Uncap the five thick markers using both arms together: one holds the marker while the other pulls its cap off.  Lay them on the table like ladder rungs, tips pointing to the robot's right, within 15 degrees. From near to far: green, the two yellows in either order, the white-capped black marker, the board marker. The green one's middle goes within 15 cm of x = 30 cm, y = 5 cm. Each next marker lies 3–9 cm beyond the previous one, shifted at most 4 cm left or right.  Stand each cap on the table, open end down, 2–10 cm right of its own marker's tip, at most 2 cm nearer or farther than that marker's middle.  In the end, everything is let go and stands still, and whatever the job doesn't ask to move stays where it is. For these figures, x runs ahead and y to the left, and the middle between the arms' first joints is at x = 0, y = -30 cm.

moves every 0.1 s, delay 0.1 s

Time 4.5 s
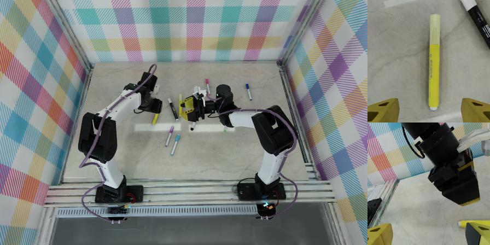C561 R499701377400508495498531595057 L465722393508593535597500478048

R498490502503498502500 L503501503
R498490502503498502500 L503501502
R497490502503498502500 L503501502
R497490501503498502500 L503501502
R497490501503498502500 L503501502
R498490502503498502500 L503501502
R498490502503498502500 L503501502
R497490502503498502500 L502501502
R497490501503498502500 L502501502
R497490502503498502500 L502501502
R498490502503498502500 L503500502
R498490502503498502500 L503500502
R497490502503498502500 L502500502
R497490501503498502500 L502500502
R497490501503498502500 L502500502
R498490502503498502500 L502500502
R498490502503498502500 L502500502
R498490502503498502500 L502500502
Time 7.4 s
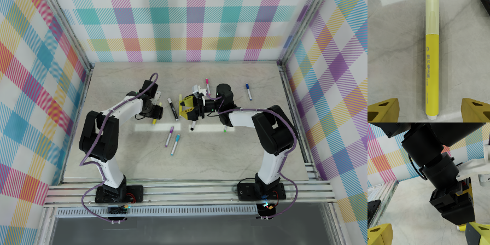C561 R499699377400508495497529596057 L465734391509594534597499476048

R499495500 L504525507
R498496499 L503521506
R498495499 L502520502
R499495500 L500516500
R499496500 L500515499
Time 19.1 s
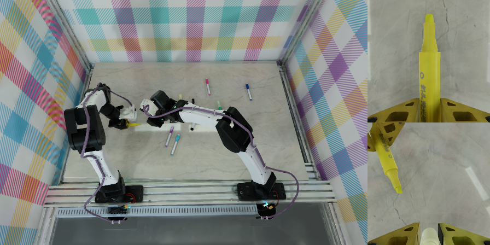C561 R461731381440576523538502593013 L434737377538593498501497400014

R511533497500498494490 L492527493495501505490
R507525498500498497490 L492524494495501505490
R505520498 L492522493494500504490
R506519497500498498490 L492522492494500504490
R507520497499498497490 L493522491493500504490
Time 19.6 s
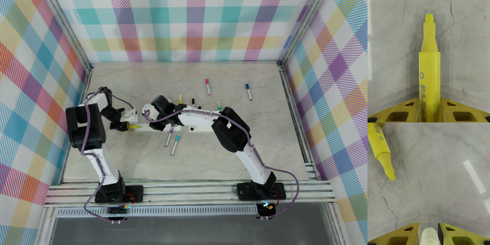C561 R463739381443579523538500592013 L434742377537593498500498400014

R509522496499498495490 L492522489492500505490
R512524494498498494490 L492522488492500505490
R513524494497498494524 L492519488492500505519
R513524494497498494524 L492517488492500505519
R513524494497498494518 L492515490492500504515
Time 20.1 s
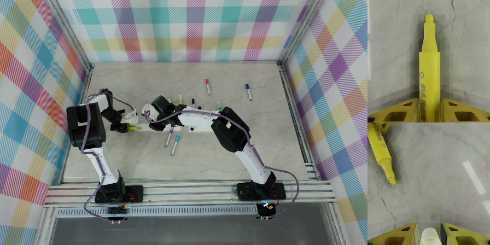C561 R463741381443579524538500592026 L434745377537593498500498400024

R512519494498498495500 L493515489492500504500
R510515495498498495500 L493514489492500504500
R508511496499499497500 L493514490493500504500
R506491498500499499500 L492495492494500504500
R507474499501499501500 L490476495496500504500
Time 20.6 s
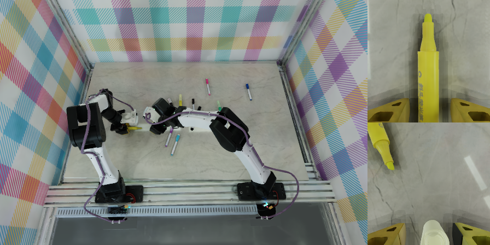C561 R465745380445581522537500593036 L434745377536593498500498400032

R512460499 L488454494496500504500
R517446498500499502500 L486435493496500504500
R514432499501499503500 L495441493492498505500
R512426502502499504500 L506457490487495505500
R509436503502499503500 L511478485483494505500
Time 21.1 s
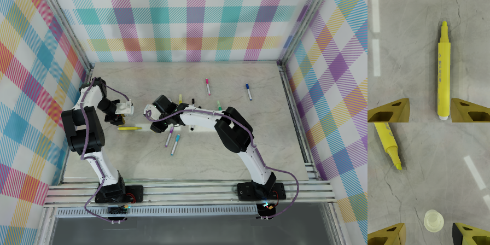C561 R467736379445581522537500593036 L431727382535594503501503400032

R515442494498500503520 L519488491481488508516
R524446484494500504520 L523492500482482512516
R529442477493500507511 L526495508484479514508
R530440474493500510500 L525501509485477515500
R525448476493500510500 L517506506486477514500
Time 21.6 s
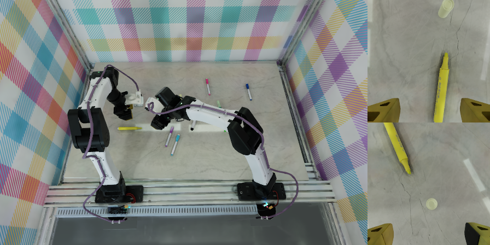C561 R472718376442578522538502593056 L445719385529596499515494401047

R524454474493500511500 L516507508489476514500
R526458472492499512500 L518506512492476514500
R526463473492499511500 L517506513494478514500
R525458473493499513500 L521506515497478513500
R526457472494499514500 L523506517499476512500
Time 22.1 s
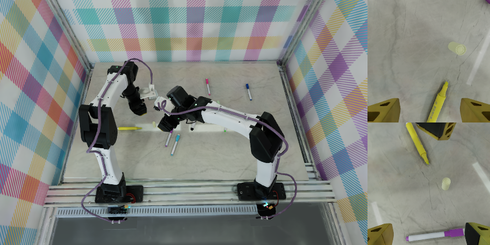C561 R480708367436575518538510592056 L457718389521598500537492407047

R525461471494499513500 L521506518501478512500
R526463470494499514500 L525505520502477511500
R527465469493498515500 L528505519503476510500
R527470470493498514500 L526505518503477510500
R527472469493498514500 L528506516504476509500
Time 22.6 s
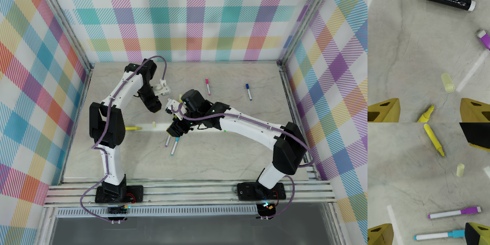C561 R491701356429569514537520591056 L471716392515599505556496417047

R527473467493498515500 L530506516505475508500
R526477467494497514500 L528506515506476508500
R527479467494497514500 L532506515507476507500
R527481467494497514500 L533506514508475506500
R526485467493497513500 L531506514508476505500
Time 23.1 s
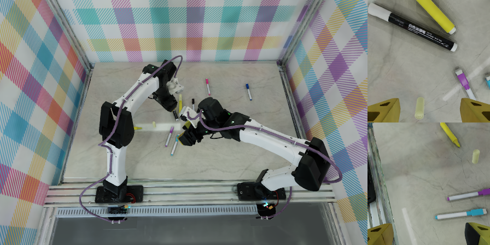C561 R500698346423563510534528590056 L485716392511599511572500430047

R526488466493496513500 L533507513509476504500
R526491466493496514500 L535507512510476503500
R525494467493496513500 L534508512510476502500
R524496468493496513500 L536510511511476501500
R521496470494495512500 L535511511511476500500
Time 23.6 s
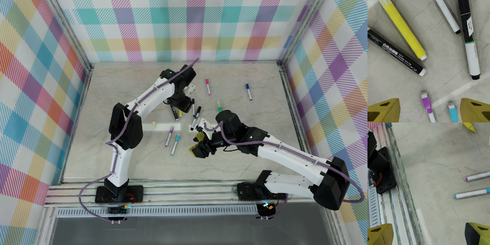C561 R511699333417556505530537588056 L501716389510598519585501447047

R519498472494495511500 L533511511511478500500
R513495479496496510500 L523509513510482501500
R510496482496496509500 L515514513509485502500
R508496484497496509500 L509518514508486503500
R508497485497497508500 L507522512507488504500
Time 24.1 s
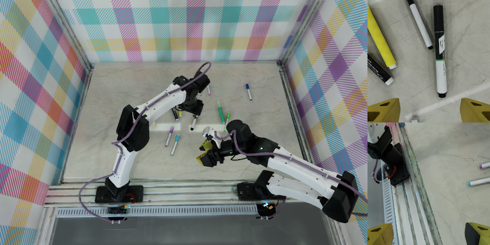C561 R517703325413550501525543586056 L513718387511596526593499464047

R508496486497497508500 L506526509505490505500
R506494487498497508500 L504527507504492506500
R505495488498496507500 L502526507504492507500
R504494490498497506500 L499522508504493507500
R503495493498497505500 L500517508504495505500
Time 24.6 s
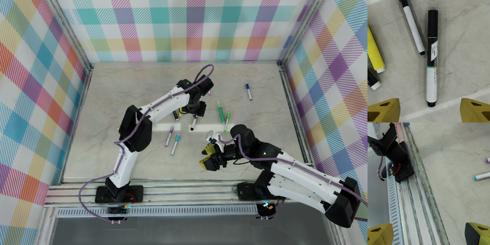C561 R519704323412548499524546586056 L516721387511595527595498469047

R502495494498498503500 L501513508503496503500
R502497495499499502500 L502510508503497501500
R502498496 L502508508503498501500
R502497496 L502509507502498501500
R503497496 L500508507502498502500
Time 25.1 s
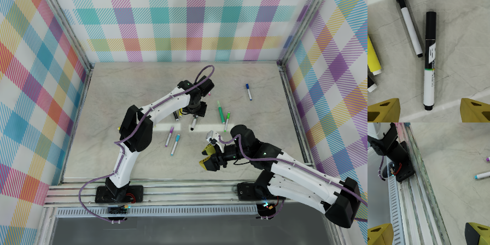C561 R519704323412547499524546585056 L516722387512595528595497470047

R502498496 L500508507502497502500
R502498496 L499508507503497502500
R502498496 L499508507503497503500
R502498496 L499508507503497503500
R502497496 L499506508503497503500
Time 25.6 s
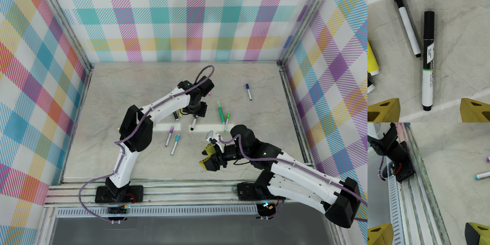C561 R519704323412547499524546585056 L517722387513595528595496470047

R502498496 L499506507503497503500
R502497496 L499506507503497503500
R502497496 L499506508503497503500
R502497496 L499506508503497503500
R502498496 L499506507503497503500
R502498496 L499506507503497503500
R502498496 L499506508503497503500
R501498496 L499506507503497503500
R501498496 L499506507503497503500
R501498496 L499506507503497503500
R501498497 L499506508503497503500
R502498497 L499506507503497503500
R501498497 L499506507502498502500
R501497497 L499506507502498502500
R501498497 L499506507502498502500
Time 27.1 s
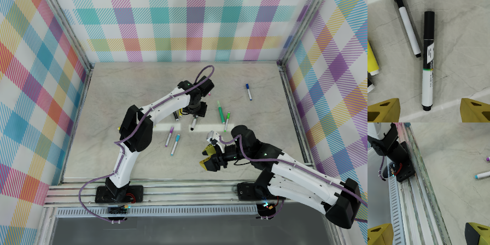C561 R519704322412547499524546585056 L517722387513595528595496470047

R501498497 L500506507502498502500
R501498497 L499506507502498502500
R501498497 L499506506502498502500
R501498497 L500510502504500502500
R501498497 L502513497505502501500
R500498498 L500526492503504501500
L502528492503504500500
L505522496505504498500
L507517505505503497500
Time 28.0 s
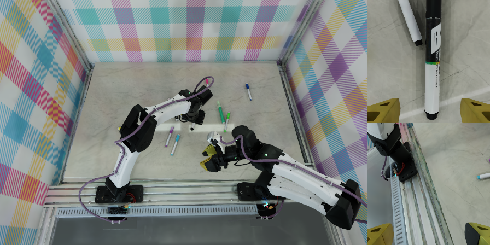C561 R519704322411546498523547585056 L514736383509597524595499468047

L507516512505502497500
L506512515505501498500
L502517513
L499522508
L497525506
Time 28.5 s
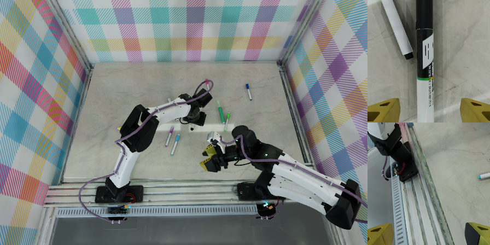C561 R519704322411546498522547585056 L517740385514595529594496466047

L495524505
L495522505
L494522501498500503500
L493523498496500504500
L491524495495500505500
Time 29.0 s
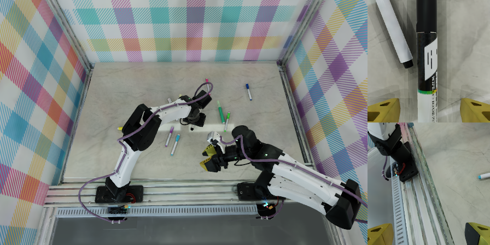C561 R519704322411546498522547585056 L517743386514595528594496466047

L490524493495500505500
L488524492494500506500
L487526490493500506500
L487526490493500506460
L487526490493500506460
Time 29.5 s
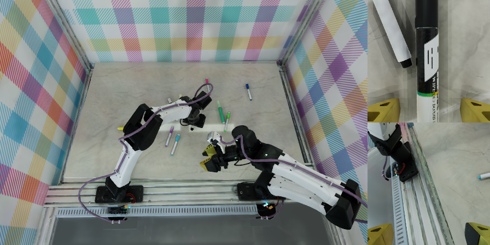C561 R519704322411546498522547585056 L516745386513595527594497467027

L489525489493501506474
L489525488493501506486
L490525488493501506486
L490525488493501506486
L493511493496501504490
L496497497499501502490
L499485500501501501490
R496494504499500502500 L501471500502500500490
R491489508499500503500 L502456500
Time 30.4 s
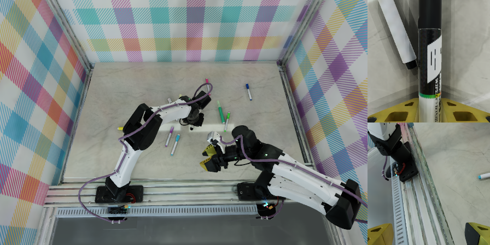C561 R519704322411546498522547585056 L516745386512595527594497467015

R487484511499499505500 L504444502504500498490
R481477515501499507500 L502435501504500498490
R477468518502498510500 L498433498503501499490
R475464520503498512500 L495435496
R473460523504497514500 L480448494498505499490
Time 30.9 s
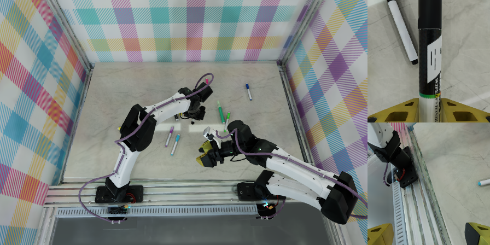C561 R515702326410544496521551583056 L517730388514595529594496467015

R472460526505497515500 L466459493496509498490
R475464523505497514500 L463469492495510497490
R475464525505496515500 L457475496497513495490
R474463527505495515500 L460479495499517492490
R477467525505496514500 L471483494500516492490
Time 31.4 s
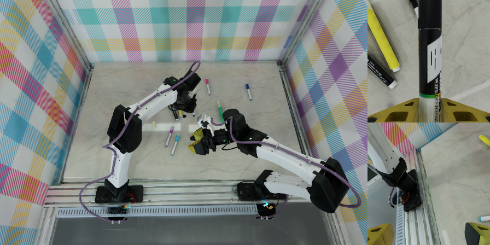C561 R507694336406533495514552584056 L506718388521595523591490460015

R477468527506495514500 L473480495503518488490
R477469529507494515500 L473479495506520486490
R479472527506495513500 L478481493506518487490
R480476529507495513500 L477480494509518486490
R480477531508494514500 L479480493512520485490
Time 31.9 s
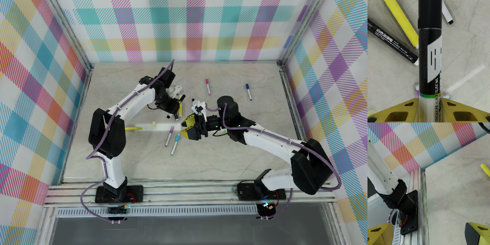C561 R499689348402521492504551586056 L490715386535592516582478447015

R482480529508494512500 L483483492511518487490
R484485532508494512500 L482482492513517486490
R485488533509493513500 L483482491516518485490
R487490530509494511500 L487485490514516487490
R489498531509494510500 L486483490517516487490
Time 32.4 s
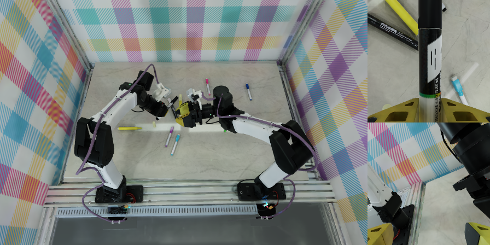C561 R493687363401508487492545589056 L478714381552584516567471432015

R491501531510493510500 L487482489519517486490
R492501528509494509500 L490485488517514488490
R495510529509494508500 L489484488519514488490
R497514527510493508500 L490485487522514488490
R497512524510494507500 L492486487519513489490
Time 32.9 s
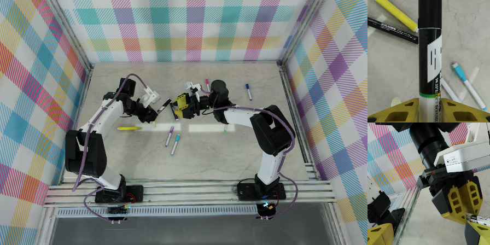C561 R492692375402501480482536591056 L471713376565573520554475420015

R498519523509494506500 L491486488521512490490
R498523521510494506500 L494485488522512490490
R498521518509495505500 L496487488519511491490
R485518508505497503500 L496487489519510492490
R471509497503499502500 L497487490519509492490
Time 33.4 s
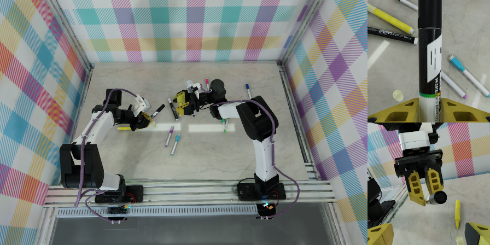C561 R492701382404498474474527593056 L465712371573563527545485412015

R460501492 L497494492513506496490
R456501488 L499498496508504499490
R460504493500503500500 L501499500505503501490
R467508501498505498500 L501500500503502501490
R472511505497507497500
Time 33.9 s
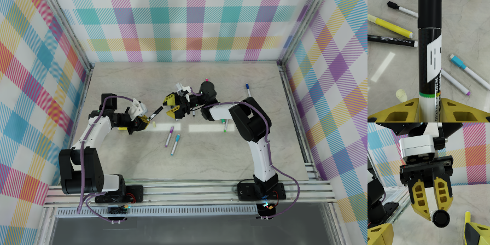C561 R480698375406496467467521592056 L463712369575559529542491410015

R475512506497507497500
R477513505497506497500
R479512505497505497500
R485510505498504498500
R491509505498504498500
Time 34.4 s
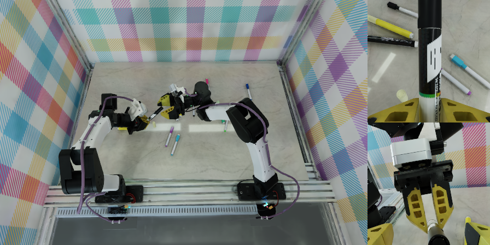C561 R476698375405497468468521592056 L463712369575559529541492409015

R494507505499503499500
R496505504
R495505503
R495505502
R494506502
R495506503
R495506502
R495506502
R494506502
R494506502
R494505502
R495506502
R495506503
R495506503
R494506502
R494506502
R494505502
R495505502
R495506502
R495506502
R494506502
R494506502
R494505502
R495506503
R495506503
R495506502
R494506502
R494506502
R494506502
R495506502
R495506503
R495506504
R495505504
R495505503499502499460
R496506504499502499460
